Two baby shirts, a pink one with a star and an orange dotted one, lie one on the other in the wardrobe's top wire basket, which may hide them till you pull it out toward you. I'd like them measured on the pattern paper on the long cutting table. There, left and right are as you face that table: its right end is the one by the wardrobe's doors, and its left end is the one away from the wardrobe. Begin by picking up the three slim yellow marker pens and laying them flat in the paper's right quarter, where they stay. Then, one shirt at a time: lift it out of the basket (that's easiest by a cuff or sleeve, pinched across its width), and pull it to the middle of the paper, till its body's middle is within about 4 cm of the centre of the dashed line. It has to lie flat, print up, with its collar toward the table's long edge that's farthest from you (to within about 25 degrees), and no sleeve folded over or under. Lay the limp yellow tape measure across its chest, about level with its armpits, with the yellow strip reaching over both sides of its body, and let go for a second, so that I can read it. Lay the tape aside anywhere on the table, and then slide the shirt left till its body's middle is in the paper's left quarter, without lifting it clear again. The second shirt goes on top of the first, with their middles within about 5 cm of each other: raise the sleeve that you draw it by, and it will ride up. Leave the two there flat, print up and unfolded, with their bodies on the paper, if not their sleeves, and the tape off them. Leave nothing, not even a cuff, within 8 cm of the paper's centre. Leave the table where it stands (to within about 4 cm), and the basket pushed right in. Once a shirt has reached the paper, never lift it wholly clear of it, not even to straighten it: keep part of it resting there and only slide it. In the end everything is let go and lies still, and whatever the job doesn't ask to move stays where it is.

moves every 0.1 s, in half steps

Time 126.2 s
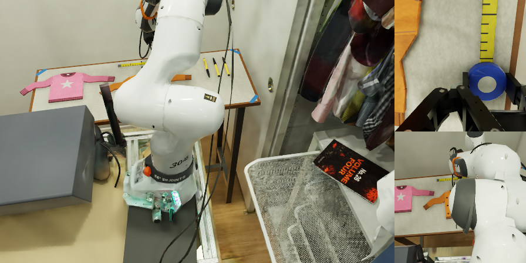C549 R470743562500600500485500599048e491611465

R500500500500500500460
hold
R486480498
R474462495
R451428491
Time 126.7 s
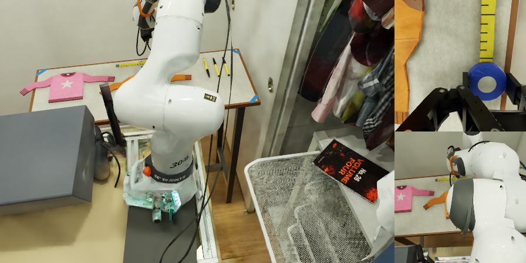C549 R466738562500600500484500599048e490608464

R441414487500498500490
R435406486
R437410485
R436410487
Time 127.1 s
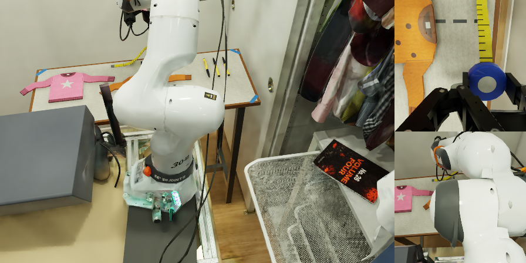C549 R452718560500600501483499599048e485597458

R436410487497498500490
R436408487
R437408489
R436410487500498500490
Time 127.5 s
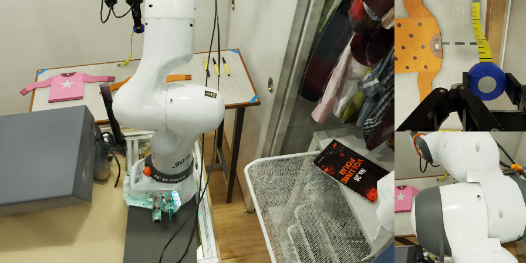C549 R439699558500600500482500598048e480590452

R437410485
R445430473
R454448462
R465476449
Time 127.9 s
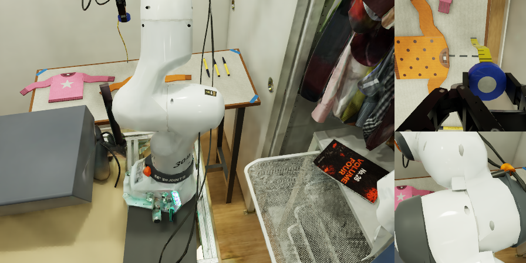C549 R428685552500600500481500598048e477585446

R469486441500498500490
R475496436
R479500434
R481504434
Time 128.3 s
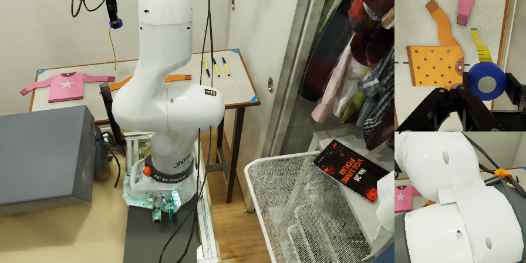C549 R422685539501600500480501598048e476578438

R480504433
R480504433501498502490
R480504433
R491512437
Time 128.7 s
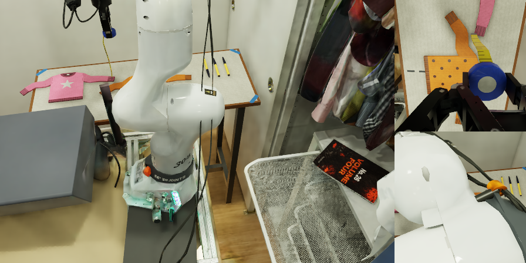C549 R419686525500600500479500598048e476573430

R501520440
R526532464
R542540486
R553544508
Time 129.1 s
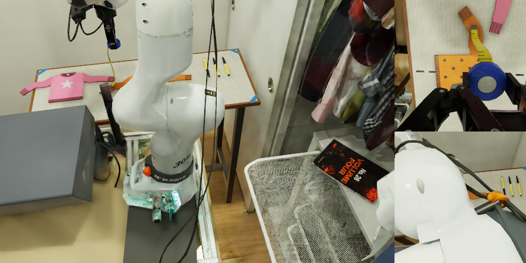C549 R425693518500600500479500598048e477571426

R551544512
R547542513
R548542512
R547546513
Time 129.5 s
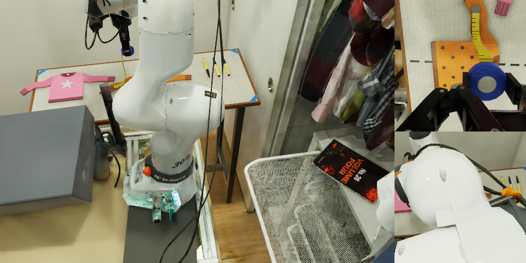C549 R436702521500600500479500598048e479572430

R546548511
R544548512
R547546513
R547546513
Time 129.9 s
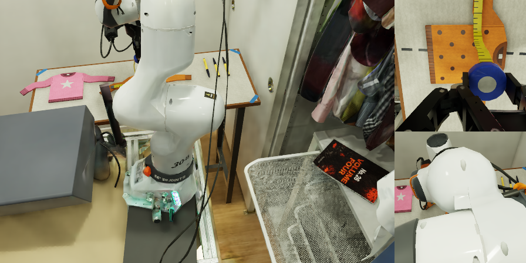C549 R446712523500600500479500598048e482575435

R547548513
R544546512
R544546512
R547546513
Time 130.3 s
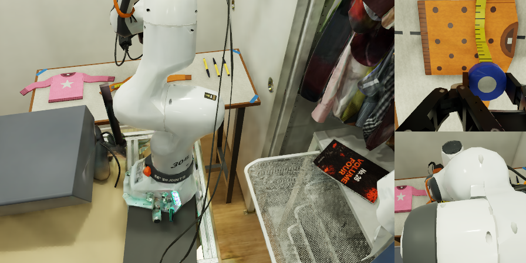C549 R456722525500600500479500598048e485579441

R547548513
R545548514
R543546515
R526526511
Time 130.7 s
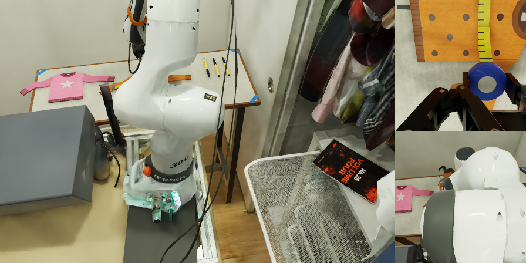C549 R465732527500600500479500598048e488584446

R522522509
R520520507
R529528509
R522522509
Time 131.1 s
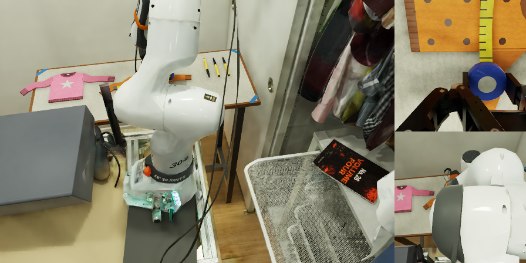C549 R470736528500600500479500598048e490587449

R513514508
R509510506
R511512504
R512512506
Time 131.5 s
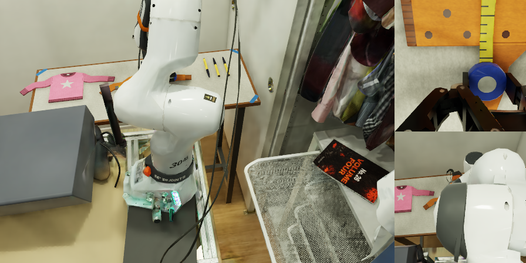C549 R473739528500600500479500598048e491588451

R512508506
R509510506
R508510504
R505506504500498500540
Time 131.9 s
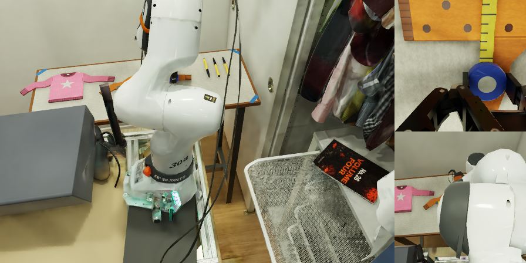C549 R475741529500600500479500598048e491590452

R502500503500498500540
R500498503500500500540
R498500501500500500532
R498500501500500500522
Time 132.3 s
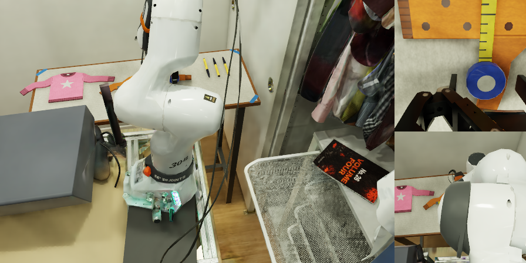C549 R475741529500600500478500598079e492590452

R498500501500500500513
hold
hold
hold
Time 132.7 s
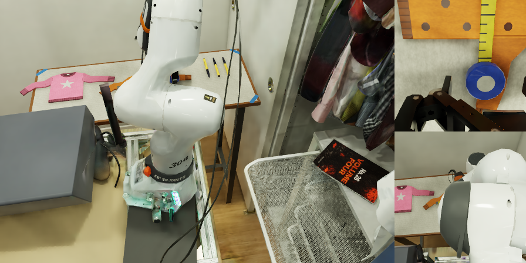C549 R475740529500600500478500598088e492590452

hold
hold
hold
hold
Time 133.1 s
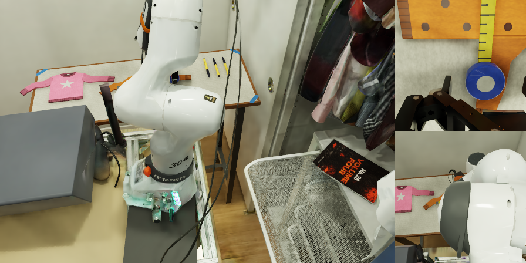C549 R475741529500600500478500598088e492590452

hold
hold
hold
hold
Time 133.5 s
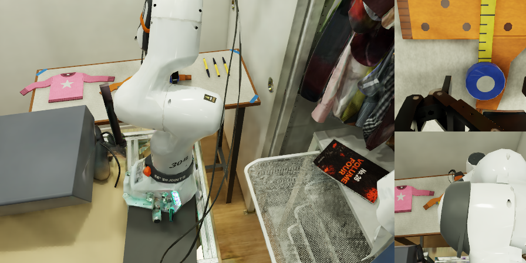C549 R475741529500600500478500598088e492590452

hold
hold
R500500500500500500460
R500500500500500500460
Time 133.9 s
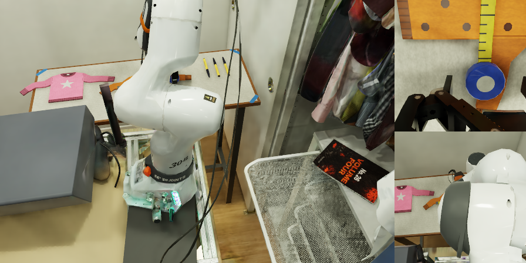C549 R475741529500600500478500598080e492590452

R500500500500500500460
R500500500500500500460
R500500500500500500460
R500500500500500500460
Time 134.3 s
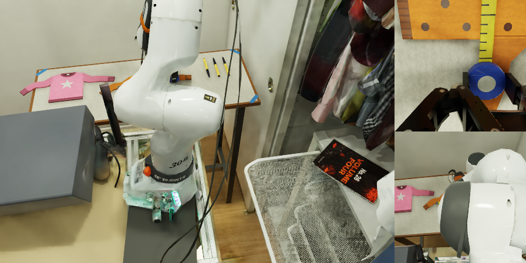C549 R475741529500600500478500598048e492590452

R500500500500500500460
R500500500500500500460
R497482502500502500460
R492462503
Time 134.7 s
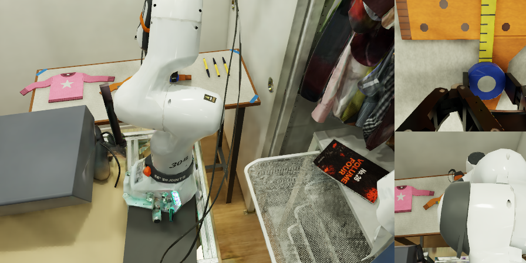C549 R474739530500600500479500598048e491589451

R486448518498504501490
R482448533
R484474552498504501490
R485494558
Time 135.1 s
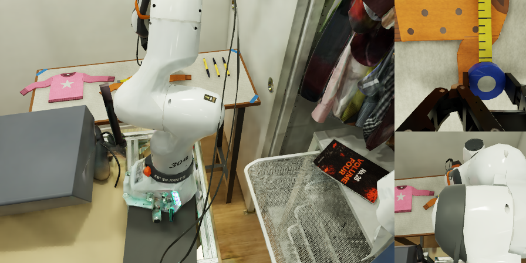C549 R471730538500600500482500598048e490588450

R484508559
R487506559500502500490
R489500560500504500490
R488500561
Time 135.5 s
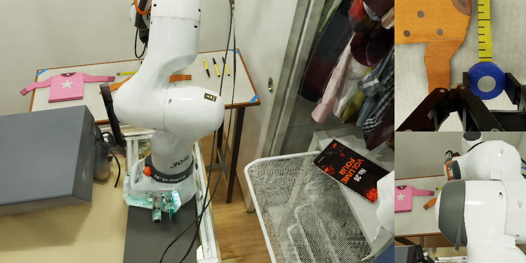C549 R468731550500600500483500599048e489595457

R488506561499504498490
R490510557
R496508535
R505518521
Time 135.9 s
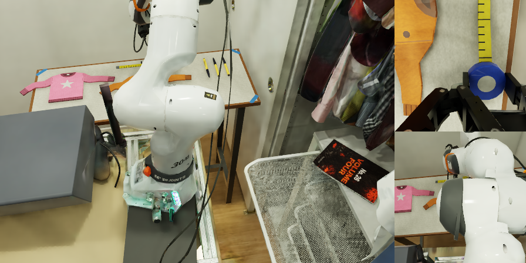C549 R467734560501600500485501599048e487603462

R512524513
R510528517
R508520514
R508512507
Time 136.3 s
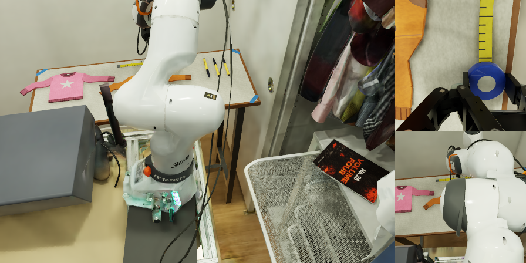C549 R469739562501600499485501599048e487608464

R508510504
R507512502
R507512502
R507510502
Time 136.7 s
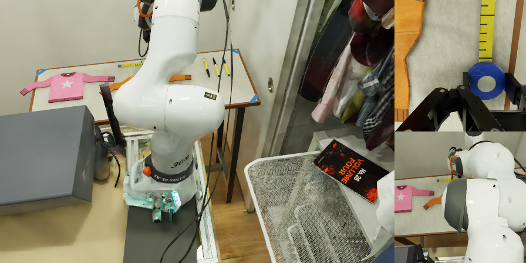C549 R470741562501600499485501599048e488609465

R508512504
R505508504
R501502502501500502522
R501502502501500502522
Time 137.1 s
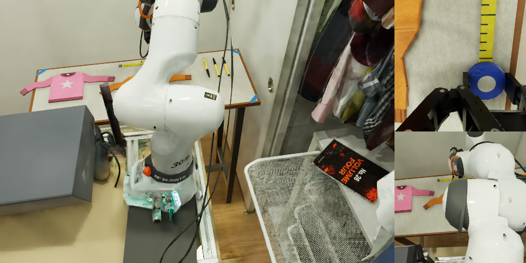C549 R471742562500600500485501599051e488610465

R501502502501500502522
R500500500500500500515
R498498501500500500506
hold
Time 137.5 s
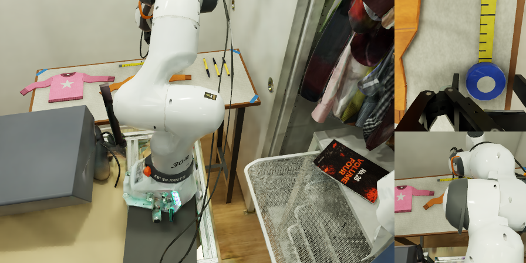C549 R471743563500600500485500599070e488610465

hold
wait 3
R499476498
R498452497
R480440480498494501500
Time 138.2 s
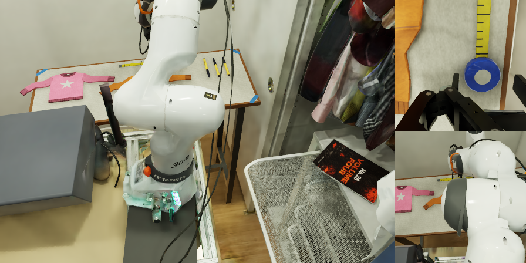C549 R470736562500600500485500599070e488606463

R462446466498488501500
R450474455501486502500
R451490454502486499500
R451502454500484500494
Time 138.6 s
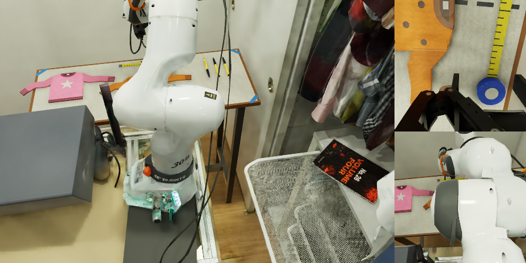C549 R460731553500600499474501597069e485598458

R451500457500484500494
R451496457501484502493
R450496455503484500500
R448498454502484499500
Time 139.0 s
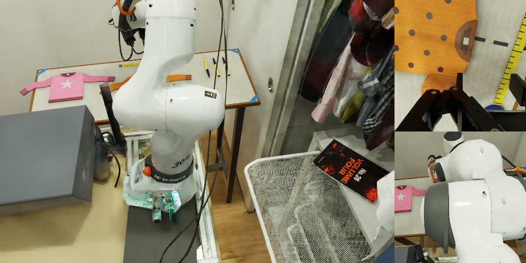C549 R449730544500600499462501593061e482593455

R450498455502486499500
R450498455500486500500
R451496457500484500500
R451496457500484500494
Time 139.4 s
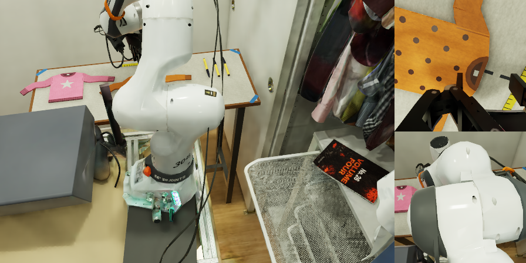C549 R438729535500600499452501588061e479590452

R449496458503484500494
R450498455503484500493
R450498455500484500500
R451496457500486500500
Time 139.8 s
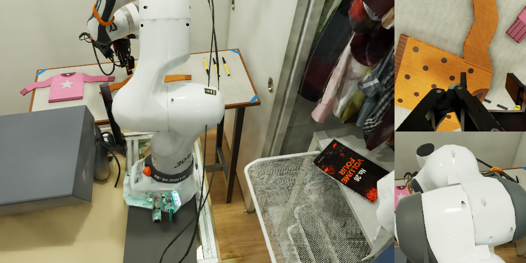C549 R427729526500600499442501581053e475587449

R449496458500486500500
R450498455501484502500
R451498457501484502500
R474498475502492499500
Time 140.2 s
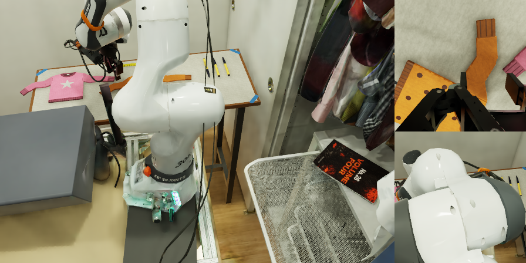C549 R417728517500600499433500575053e472586447

R479498481502494499494
R476498481500492500494
R471500474500490500495
R479498481500494500500
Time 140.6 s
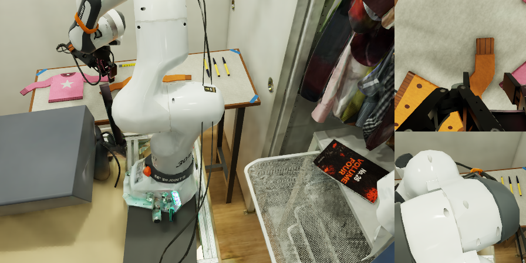C549 R412728513500600499429501571047e470585446

R485498486500496500500
R486498488501496502500
R486498488500494500500
R490498490
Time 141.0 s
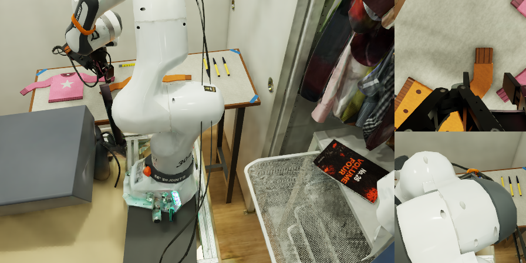C549 R409728510500600499427501568047e469585445

R491500492502496499500
R488500491
R487500489
R494498495
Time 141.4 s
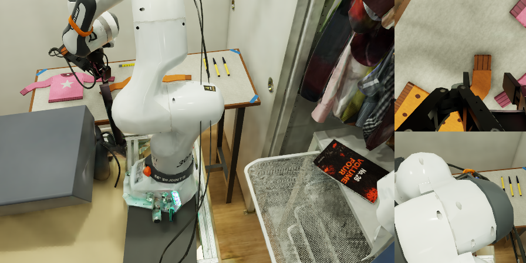C549 R407728508500600499426501567047e468585445

hold
hold
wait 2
R496518501
R493536500500498500500
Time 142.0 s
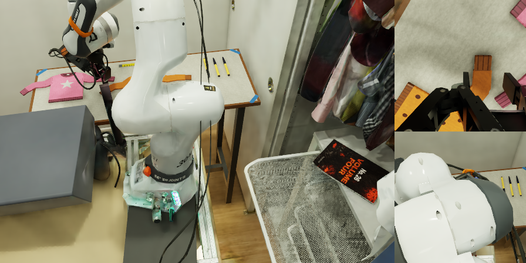C549 R407729508500600500426501567047e468585445

R490550503
R492544506
R495532506
R495522504
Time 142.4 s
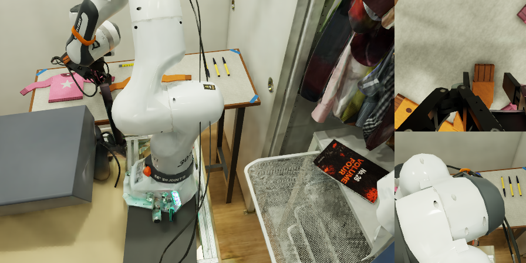C549 R406737508500600499425501567047e465590449

R497520502
R500518503
R500518503
R497518502
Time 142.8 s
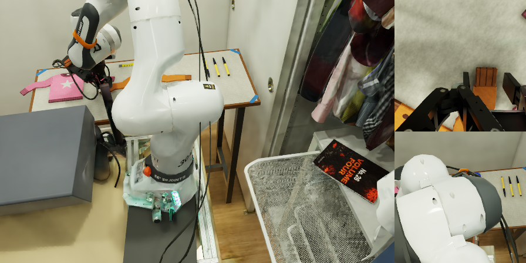C549 R406741508500600499425501567047e464592451

R497516502
R497516502
R498510504501500502460
R497506502501500502460
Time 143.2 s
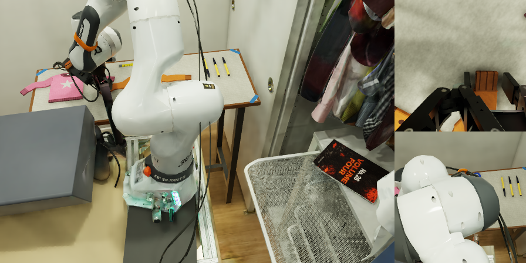C549 R405743508500600500425500567039e464594452

R498502501500500500460
R500502500500500500466
R500502500500500500473
R500502500500500500473
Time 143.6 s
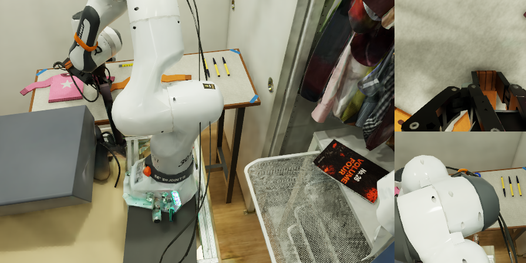C549 R405743509500600500425500567027e464593452

R493478500500500500473
R486456501
R474418502
R470402500
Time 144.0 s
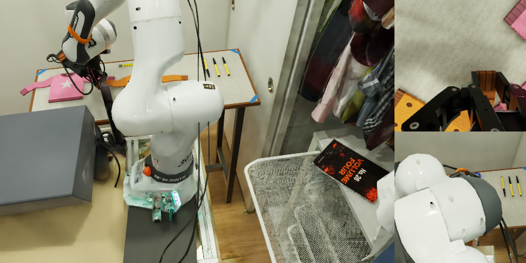C549 R401732509500600501425499567027e465589447

R464394499
R464396499
R456416500
R447436502
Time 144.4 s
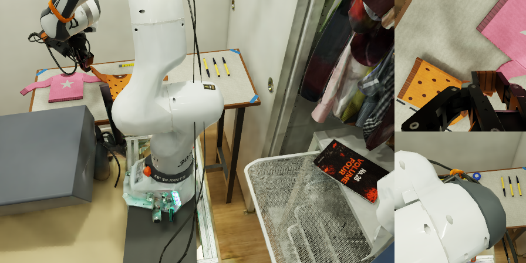C549 R393712510500600501425499567027e465582440

R437468502
R435482503
R434496504
R433500507
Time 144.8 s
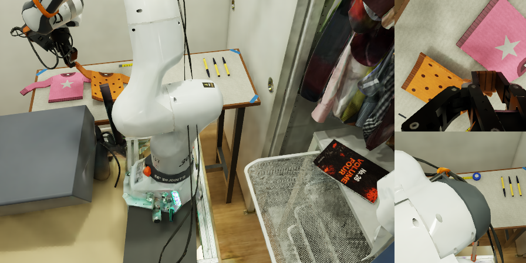C549 R379708510499600500425499567027e460585442

R432502505
R432502505498500501490
R433504507
R435510506
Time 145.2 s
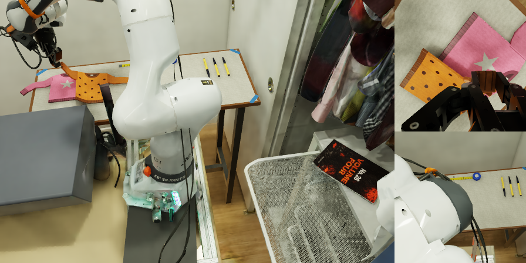C549 R365709511498600499425499567027e453592445

R435518503
R437524502
R441532501
R444538499501500502490
